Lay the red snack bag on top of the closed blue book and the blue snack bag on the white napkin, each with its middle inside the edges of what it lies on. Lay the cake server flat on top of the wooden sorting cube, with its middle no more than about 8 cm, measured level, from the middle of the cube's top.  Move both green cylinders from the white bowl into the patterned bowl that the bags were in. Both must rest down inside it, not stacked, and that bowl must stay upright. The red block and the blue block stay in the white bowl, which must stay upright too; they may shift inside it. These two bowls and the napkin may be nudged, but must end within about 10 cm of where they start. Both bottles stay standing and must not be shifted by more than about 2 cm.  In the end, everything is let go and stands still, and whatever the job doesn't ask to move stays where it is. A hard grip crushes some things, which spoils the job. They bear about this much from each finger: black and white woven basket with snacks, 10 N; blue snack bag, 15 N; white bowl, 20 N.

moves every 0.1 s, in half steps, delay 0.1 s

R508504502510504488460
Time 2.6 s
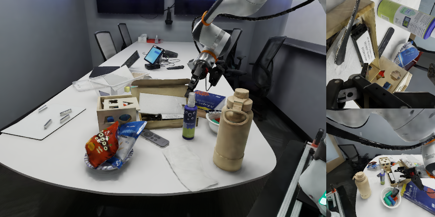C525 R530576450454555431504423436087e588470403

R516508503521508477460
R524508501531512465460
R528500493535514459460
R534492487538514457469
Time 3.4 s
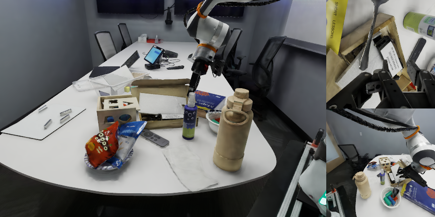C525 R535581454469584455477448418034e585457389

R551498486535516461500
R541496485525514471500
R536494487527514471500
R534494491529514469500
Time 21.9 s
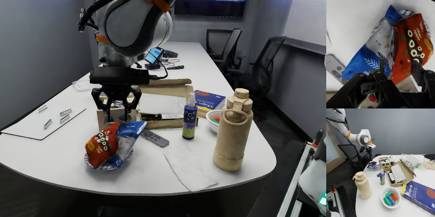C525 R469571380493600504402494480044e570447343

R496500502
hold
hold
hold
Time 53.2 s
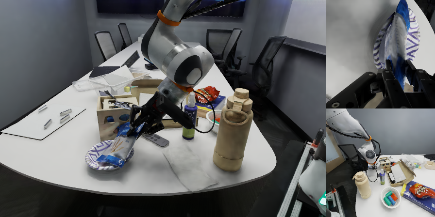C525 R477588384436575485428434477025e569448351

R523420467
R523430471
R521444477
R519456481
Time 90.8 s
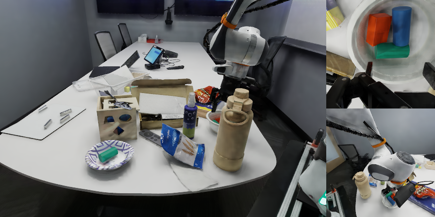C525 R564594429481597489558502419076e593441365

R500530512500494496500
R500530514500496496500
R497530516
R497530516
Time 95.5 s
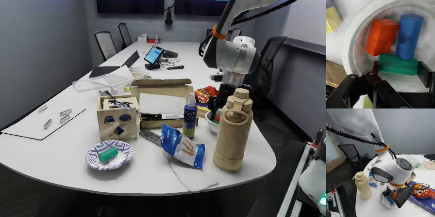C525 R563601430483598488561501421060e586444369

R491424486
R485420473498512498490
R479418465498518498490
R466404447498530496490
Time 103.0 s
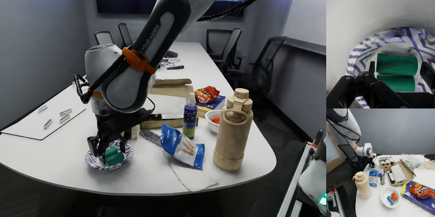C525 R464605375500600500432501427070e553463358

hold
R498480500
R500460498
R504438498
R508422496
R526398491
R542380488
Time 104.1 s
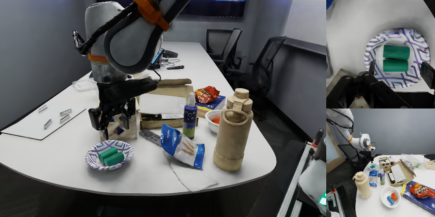C525 R469580375501600503431502427070e567450354

R529454483494498500500
R516478487494498502500
R506496488494498502500
R500504490494498502500
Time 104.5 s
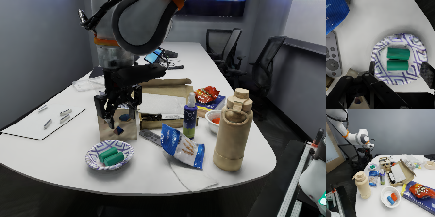C525 R474572374501600503431503428070e574445351

R494504492494498502500
R492502492494498502500
R490500496
R492500498
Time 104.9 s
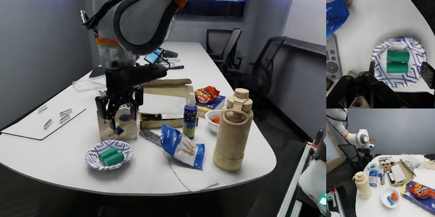C525 R475572373501600501431502427070e574445351

R492500500
R492500500
R492500502
R492500502
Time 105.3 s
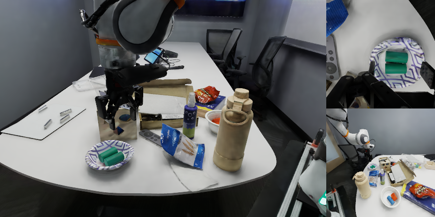C525 R475572373501600500432501427070e574445352

R494502502
R496502502
R496504500
R498504500
R498504500
R498504500
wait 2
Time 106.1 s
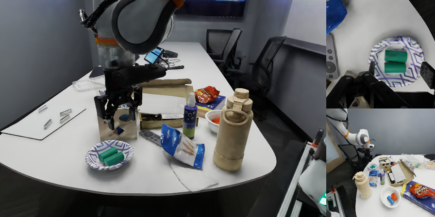C525 R474572373500600500432500427070e574445352

hold
hold
hold
hold
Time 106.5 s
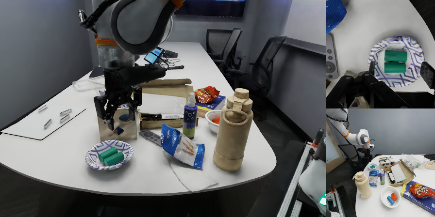C525 R474572373500600500432500427070e574445352

hold
hold
hold
hold
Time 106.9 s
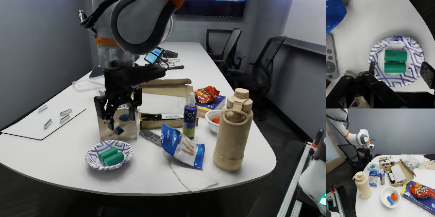C525 R474572373500600500432500427070e574445352

hold
hold
hold
hold
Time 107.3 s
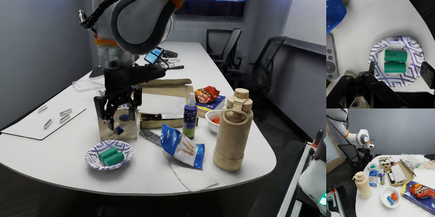C525 R474572373500600500432500427070e574445352

done
